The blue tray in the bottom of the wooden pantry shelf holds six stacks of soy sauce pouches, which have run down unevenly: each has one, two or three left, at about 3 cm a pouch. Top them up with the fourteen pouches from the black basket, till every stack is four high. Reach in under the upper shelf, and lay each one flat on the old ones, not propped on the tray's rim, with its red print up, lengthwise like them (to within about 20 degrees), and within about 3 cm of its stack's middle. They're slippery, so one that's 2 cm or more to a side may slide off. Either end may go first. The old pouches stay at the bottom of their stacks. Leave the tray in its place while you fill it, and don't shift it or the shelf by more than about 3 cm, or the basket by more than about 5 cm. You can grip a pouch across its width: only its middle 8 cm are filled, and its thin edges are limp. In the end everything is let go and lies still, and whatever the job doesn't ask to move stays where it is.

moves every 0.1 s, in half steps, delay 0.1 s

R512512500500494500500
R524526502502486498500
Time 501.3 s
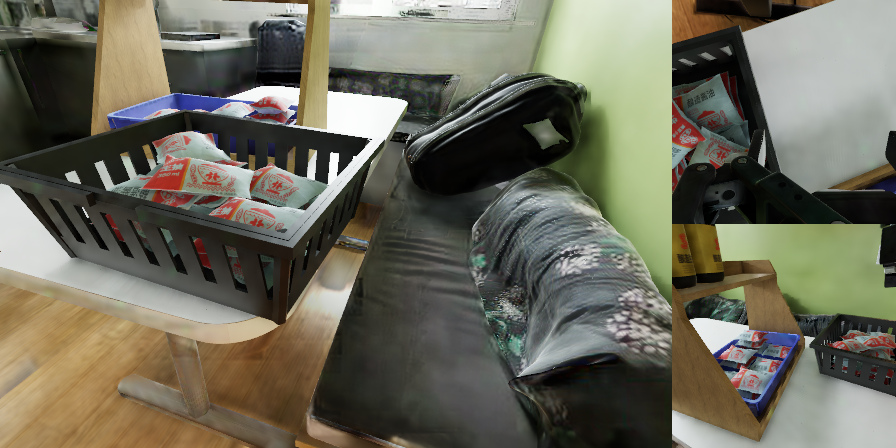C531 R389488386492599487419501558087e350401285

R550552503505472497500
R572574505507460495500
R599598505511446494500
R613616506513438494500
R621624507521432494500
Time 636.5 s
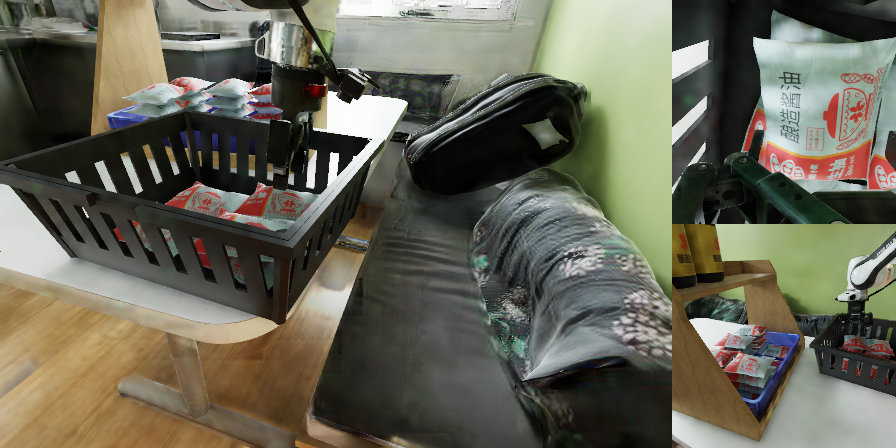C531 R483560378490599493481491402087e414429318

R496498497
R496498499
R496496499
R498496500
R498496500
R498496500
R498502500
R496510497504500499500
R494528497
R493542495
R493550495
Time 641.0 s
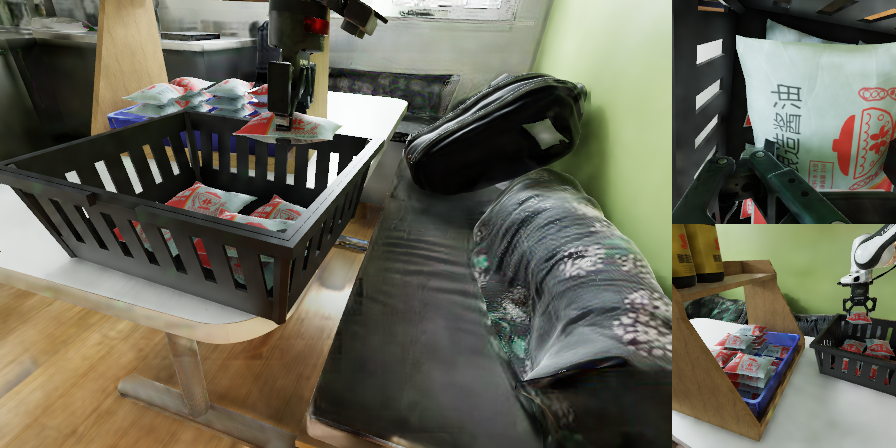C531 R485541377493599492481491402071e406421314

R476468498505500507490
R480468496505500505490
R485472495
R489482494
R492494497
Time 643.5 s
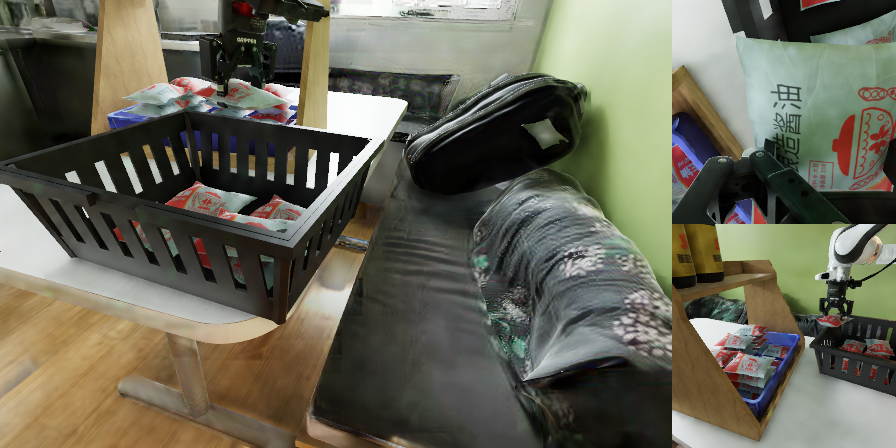C531 R457537411487599502439493421071e400420323

R408516652500566500490
R410522652500566500490
R412526653500566500490
R416534654500564500490
R420540654500564500490
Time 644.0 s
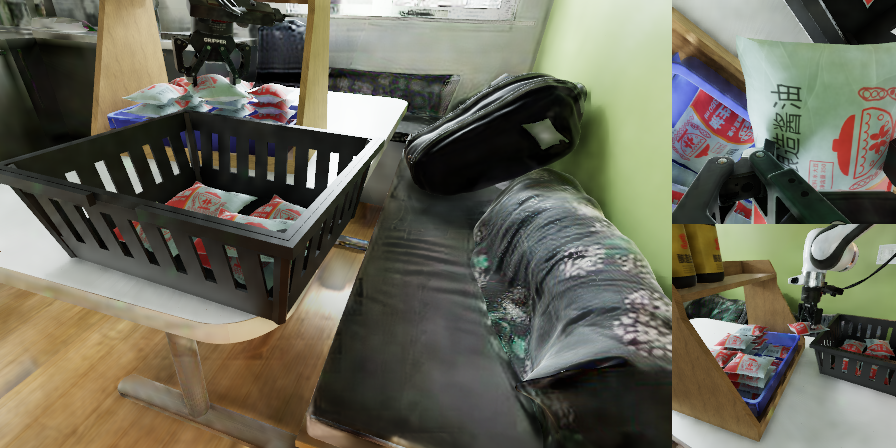C531 R438539438487599508413492451071e397426335

R428554652500564498490
R435564649500562498490
R452582634499558496490
R466596622499556496490
R487600593499548494490
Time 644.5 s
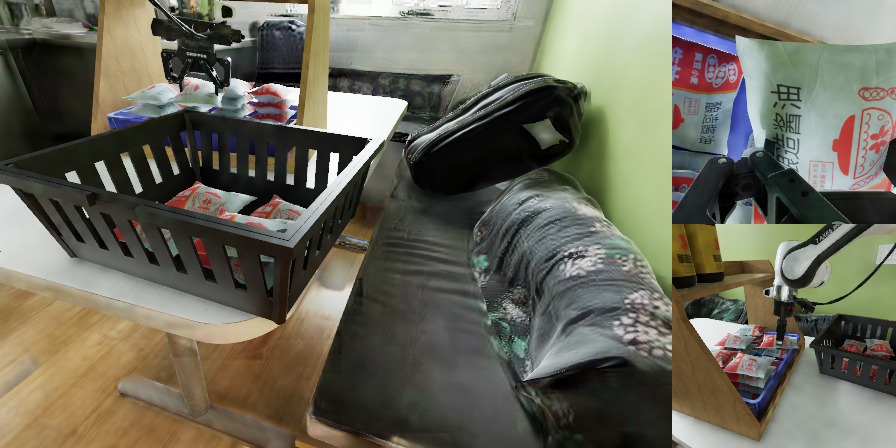C531 R422549463488598513401490487071e393439349

R503598572499542494490
R516578550499530492490
R518556538499524492490
R514538525499514492490
R509530516497510493490
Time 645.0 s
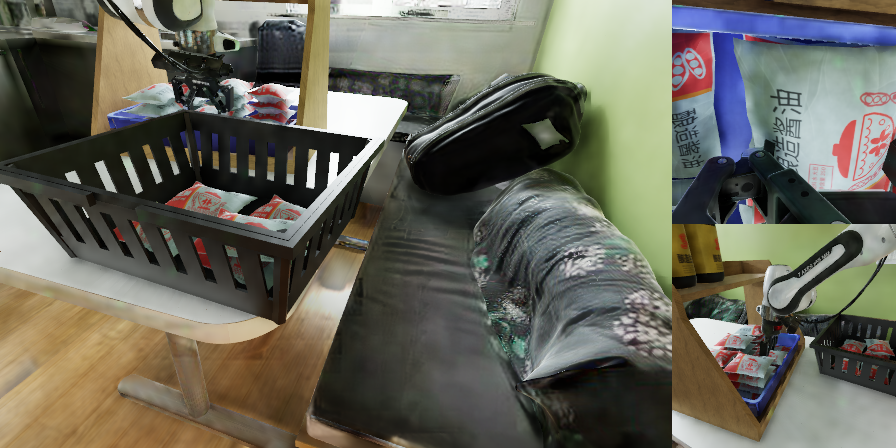C531 R421564474491598516401490509071e392453358

R506520511497506493490
R504510511497504491490
R502502511499502492490
R500498510499502492490
R501500508497502491516
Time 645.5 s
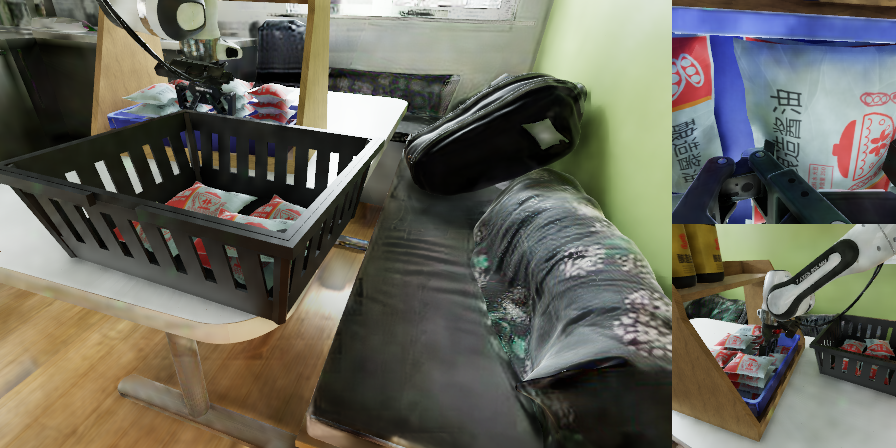C531 R421567474491598516401489512071e392456360

R501500506497502491516
R501500506497500493516
R501502504499500494510
R500506498
R504512491
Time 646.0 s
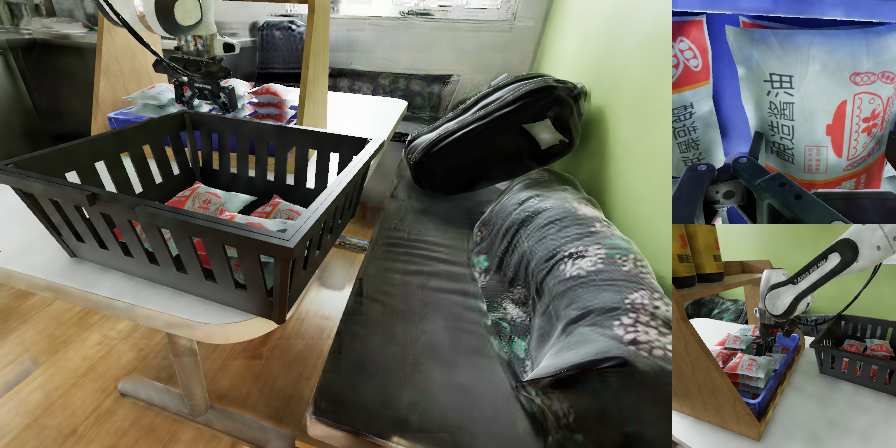C531 R421565476495599516401493513087e391456360

R504512491
R501510492
R499506496
R496502497
hold
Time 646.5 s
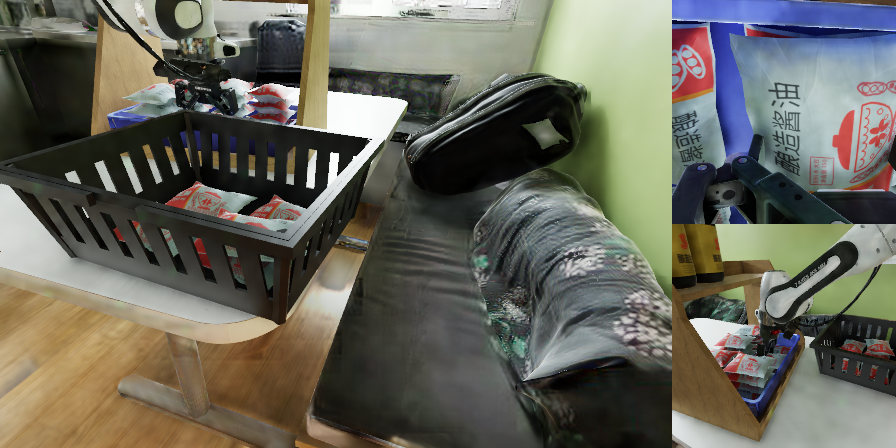C531 R422567475496599515401494513087e390457361

hold
hold
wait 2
R498498498
R498496498
R498496498
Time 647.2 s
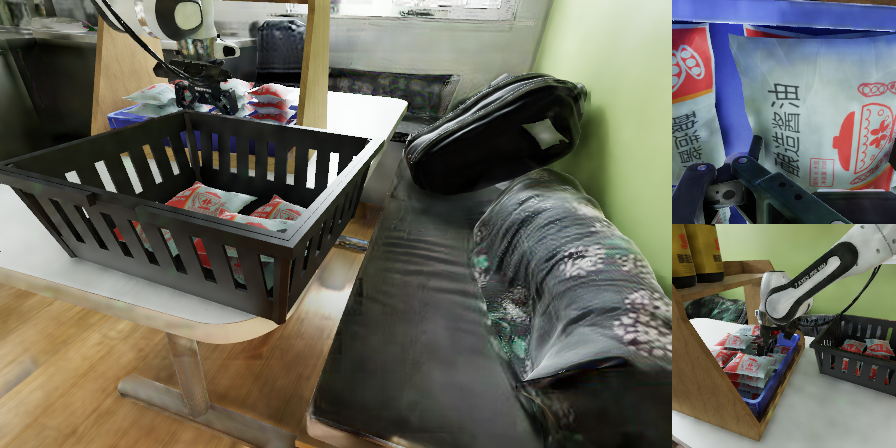C531 R421567476496599515401493513087e390457361

R498496498
R498496498
R501496496
R501496496
R501496496
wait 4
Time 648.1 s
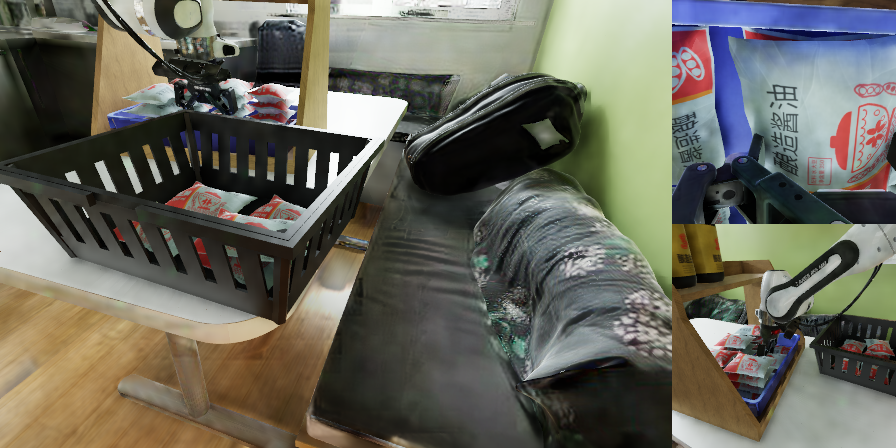C531 R421567475495599515401493513087e391455360

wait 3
R501486496498496500500
R499472492496492501500
R500442476492482501500
R499418459487474502500
R512404423484464501500
R523398392480458498500
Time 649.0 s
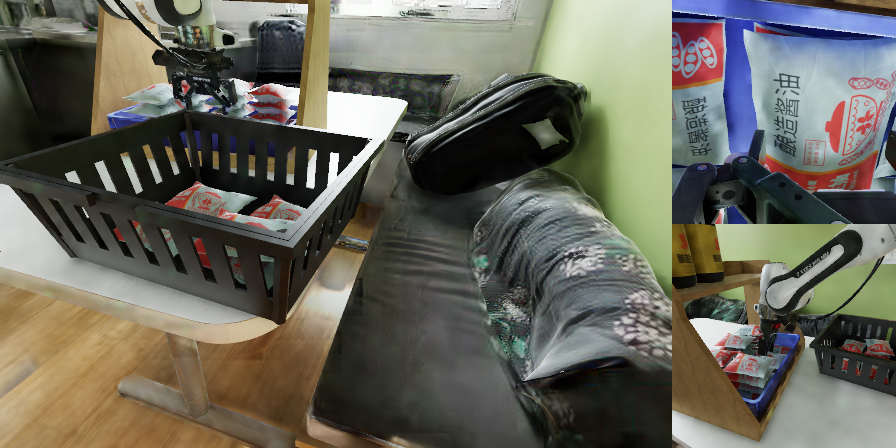C531 R422560473495599513400494505087e391451358

R537410360478452498500
R545424339478450498500
R549442328480448496500
R550454322480448496500
R551464318483448495500
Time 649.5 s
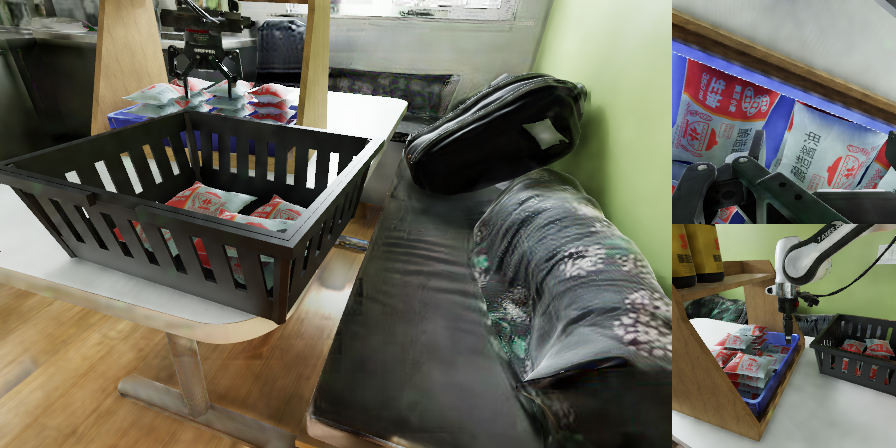C531 R432545451496600501403496476087e393435346

R553470318485448495500
R554474321489446496500
R558476325494446497500
R561480332498446498500
R562484334502448498500
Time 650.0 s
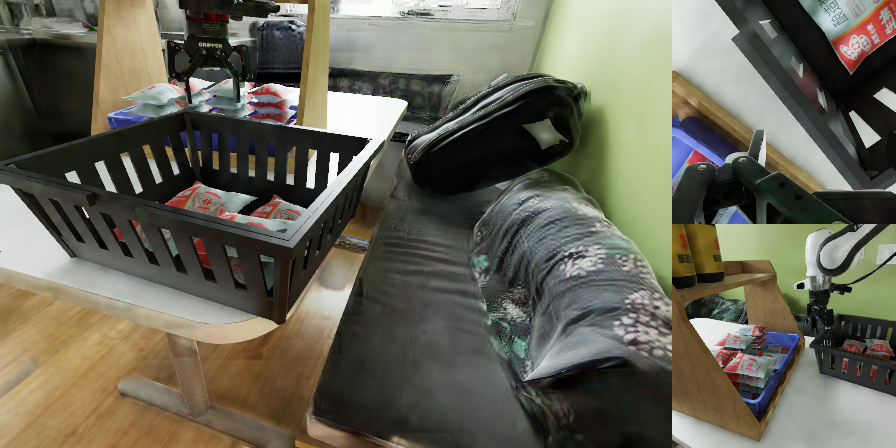C531 R445541420500600492417496445087e393421331

R562488336504448499500
R561492338506448499500
R561500342508448501500
R558506346509448506500
R557518352512448510500
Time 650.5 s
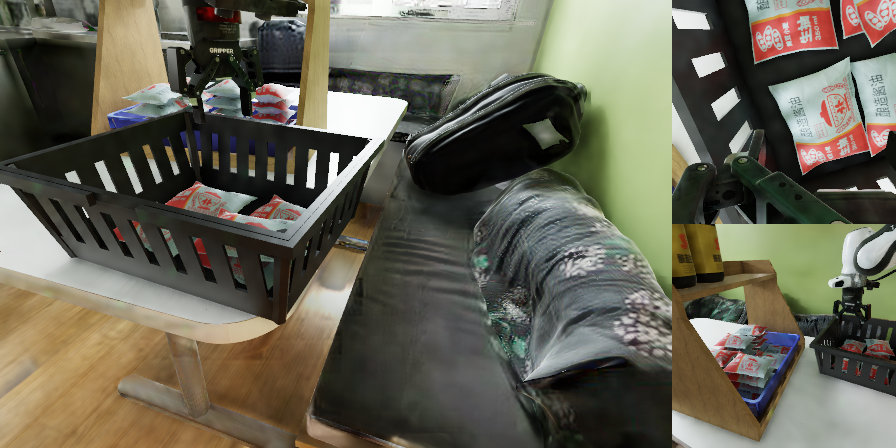C531 R460541385503600493443496418087e390412316

R560528356514450513500
R558548368514452513500
R556562382514454513500
R544574412512460512500
R537582442512466512500
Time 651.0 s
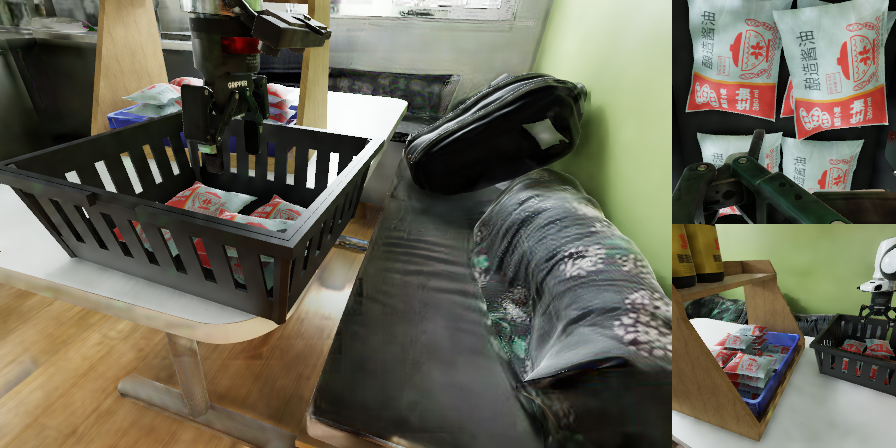C531 R469547359498600497470497405087e392410308

R530576471510476510500
R527566487508484510500
R522544502507492505500
R523524510508498503500
R524510514508500503500
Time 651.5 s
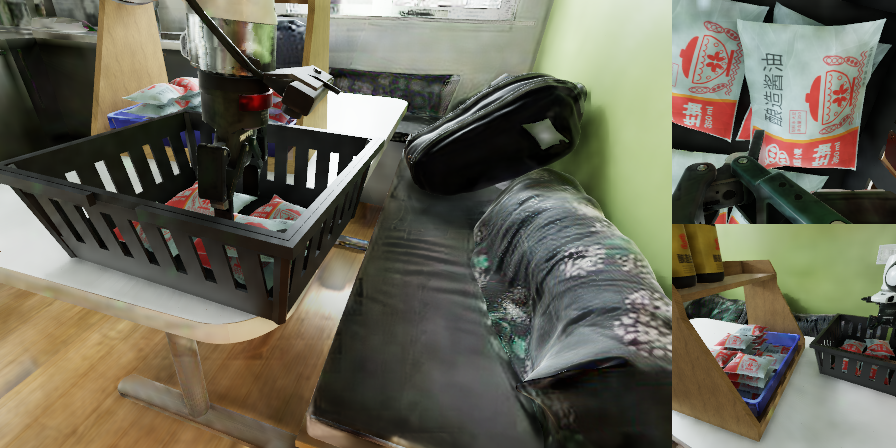C531 R470559351493600499485498401087e400414307

R524504514506502503500
R524502514506504503500
R522504514506504503500
R518506511506504503500
R511508506
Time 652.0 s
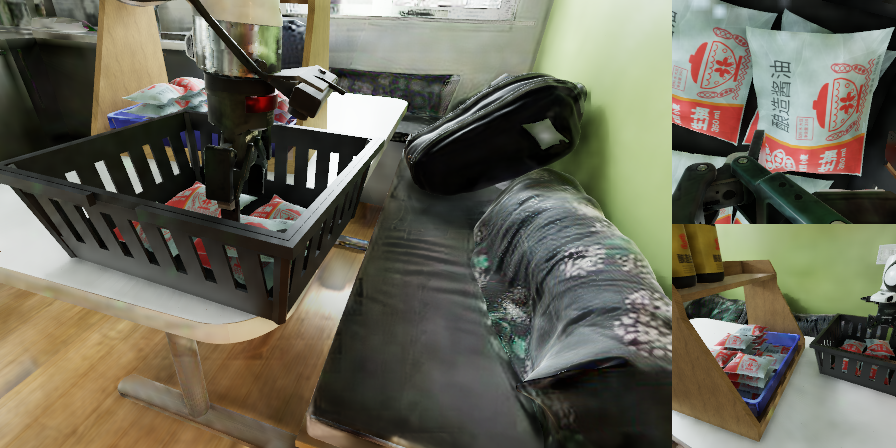C531 R473559352494600501485500401087e401415307

R506506503
hold
hold
R496496499
R494494499
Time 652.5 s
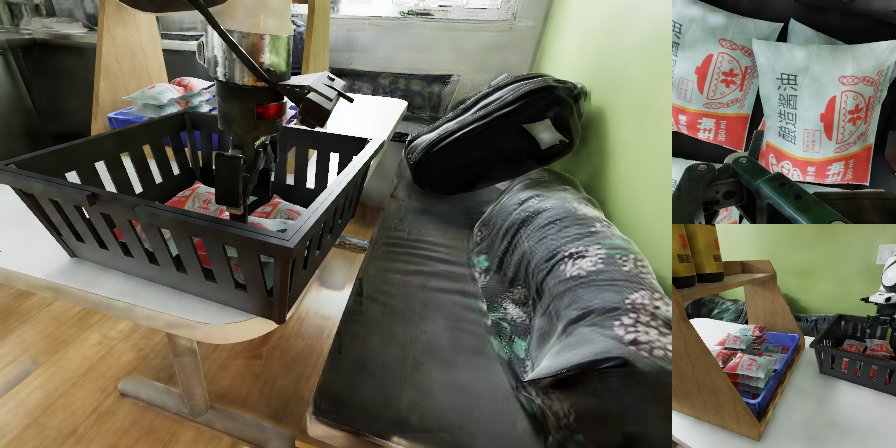C531 R474560353493600502484501401087e403416308

R494494499
R496494499
R496494499
R496494499
R496494499
R496496499
R496496499
R496498499
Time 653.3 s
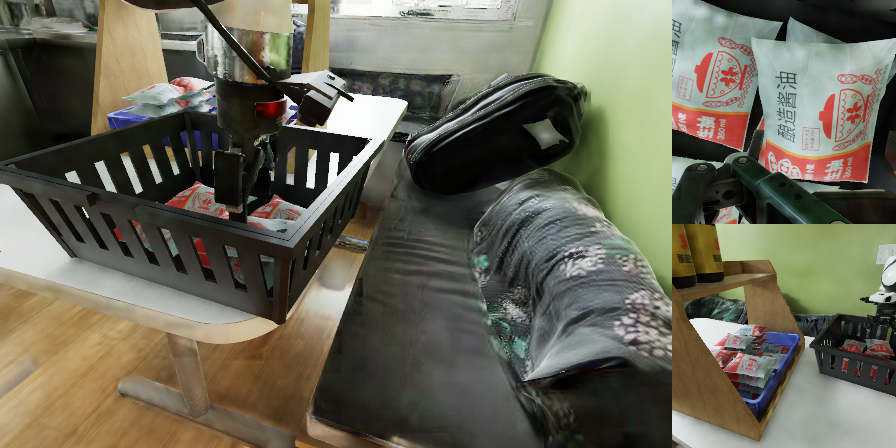C531 R474559353492600502484501401087e403416308

R496500499
R496502499
R496502499
hold
hold
hold
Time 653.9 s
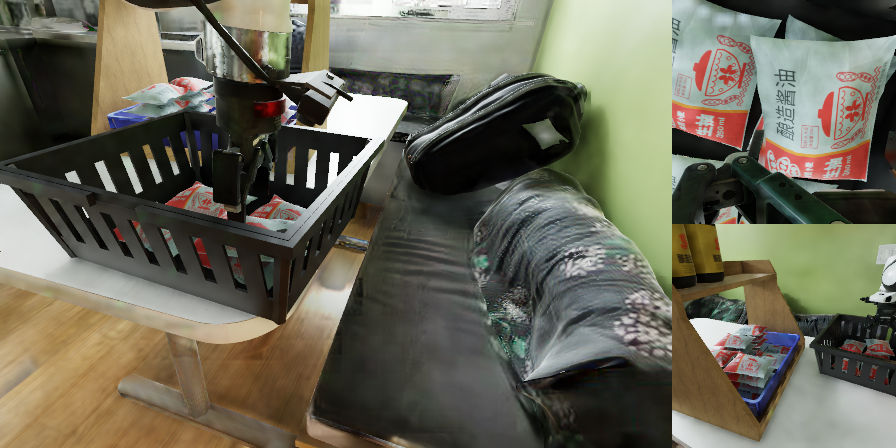C531 R473560352492600502484500401087e402416308

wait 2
R500508500
R500516500498498500500
R500534500
R502548500
R504560501
R508570501
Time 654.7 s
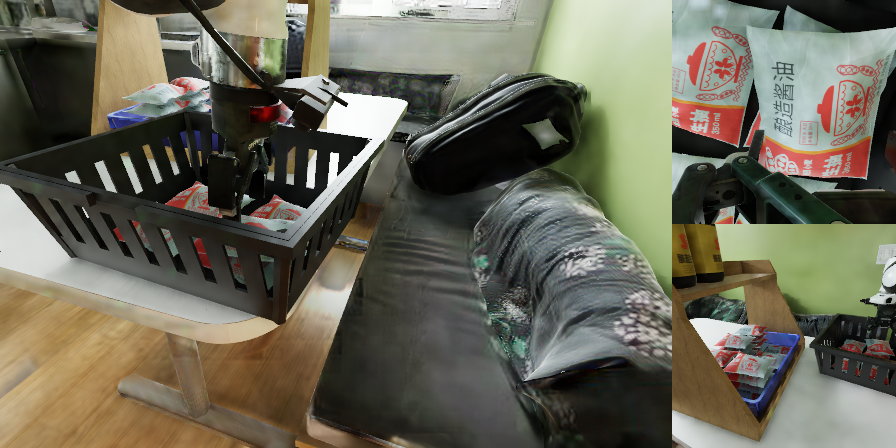C531 R472562352491600501484500401087e403416308

R512568500
R514562499
R516550499
R518540499
R520530500497498493500
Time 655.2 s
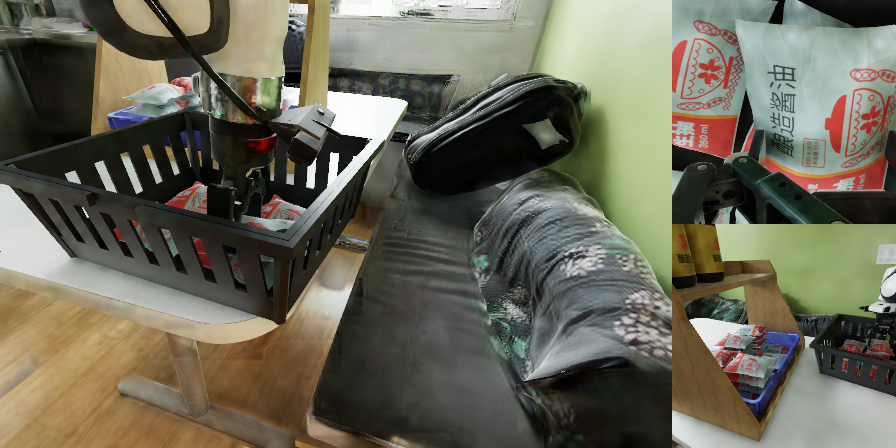C531 R470570352490599502484500401087e407420310

R522524500497498493500
R522522500497498495500
R520520500
R520518500
R520518500
R520518500
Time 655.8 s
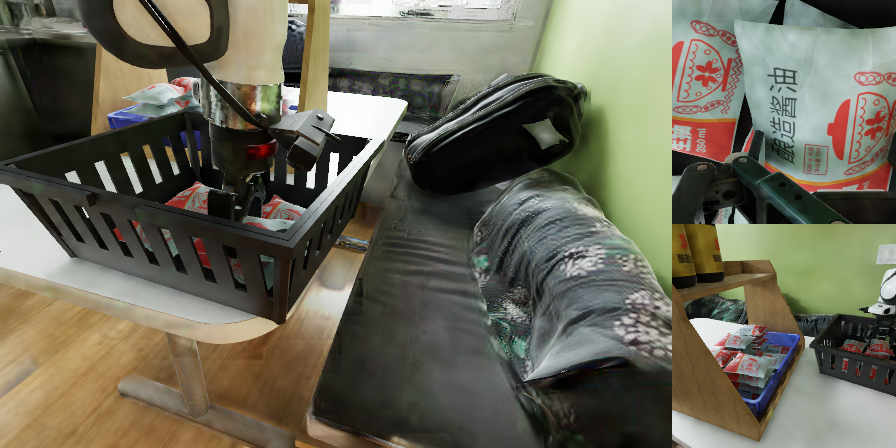C531 R470571352491600502485501401087e408421310

R518516501
R514514502498502498460
R508508501500502498460
R504502501500502498460
R500502500500500500460
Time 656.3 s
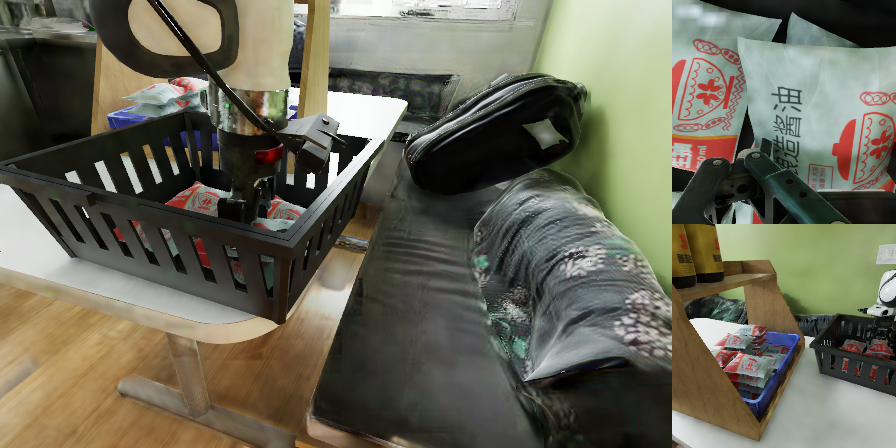C531 R473573353492600501485500401073e410422311

R498504500500500500460
R498502500500500500460
R498486500500500500460
R498472500
R498436500
R498400500
R496354497
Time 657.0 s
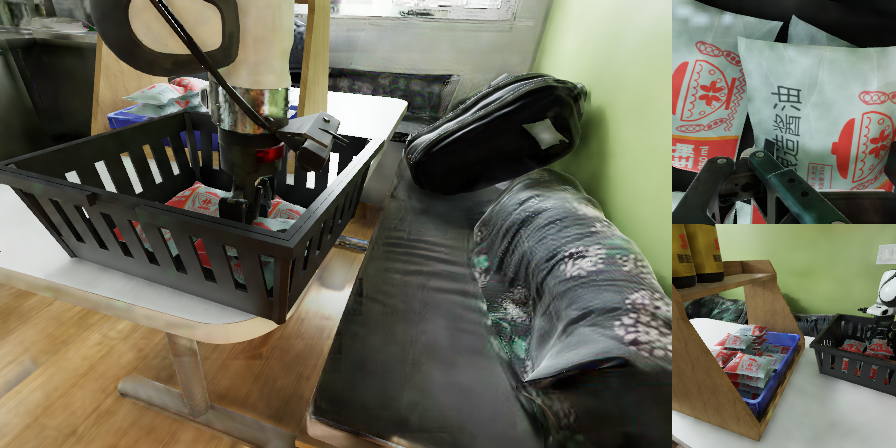C531 R473572353493600501485500401071e409421310

R492318497
R487312496
R481320495
R474356495
R472388495503500505490
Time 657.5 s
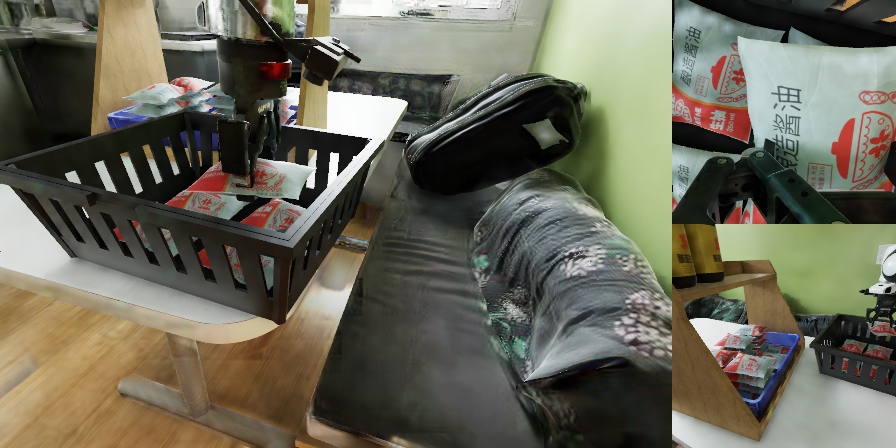C531 R476548353495600499485498401071e397412307

R472426495505500507490
R474452495505500507490
R476468496505500507490
R476472498505498507490
R476472500505498505490
